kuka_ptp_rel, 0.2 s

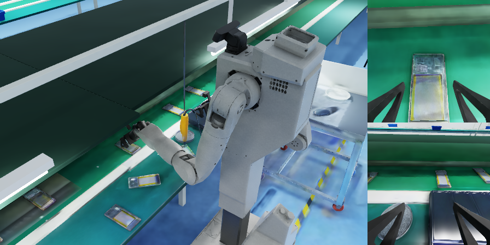R joints 32 -4 -3 126 -5 -27 0, 438 -258 163, 93 -3 -38, -3 -100 0, 89. L joints 12 7 -16 -82 25 50 -19, 683 132 41, 65 -4 -76, -6 -100 1, 89. Camera -552 1298 1316, 48 -67 -56, -82 -58 0

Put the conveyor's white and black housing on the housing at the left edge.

R: GRIP(89.2)
L: PTP_REL {A1 -0.10, A2 0.20, A3 -0.04, A4 0.10, A5 0.07, A6 -0.19, A7 0.06}
L: GRIP(88.9)
